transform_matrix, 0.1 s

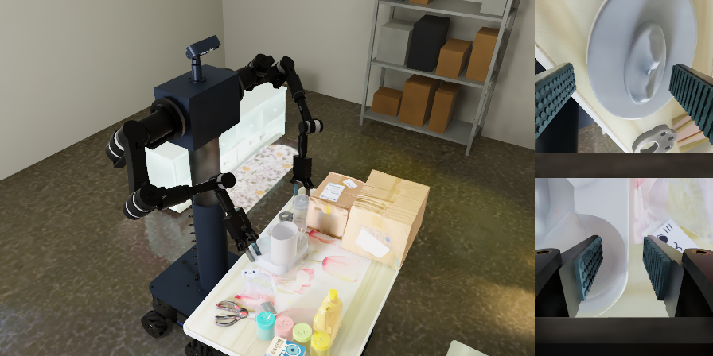R 377 -154 44, 52 1 -85, 3 -100 0, 36. L 317 323 22, 17 -25 -95, 92 -32 25, 78. Camera 1215 -1298 1400, -46 68 -56, 83 56 0
right matrix: 0.852 0.027 0.523 0.377 0.026 -1.000 0.010 -0.154 0.523 0.004 -0.852 0.044; gripper: 0.036
left matrix: 0.363 0.916 0.171 0.317 0.915 -0.315 -0.252 0.323 -0.177 0.248 -0.952 0.022; gripper: 0.078

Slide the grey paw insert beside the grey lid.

right matrix: 0.848 0.028 0.530 0.378 0.026 -1.000 0.011 -0.154 0.530 0.004 -0.848 0.058; gripper: 0.042
left matrix: 0.359 0.917 0.173 0.318 0.916 -0.311 -0.254 0.323 -0.179 0.249 -0.952 0.033; gripper: 0.080
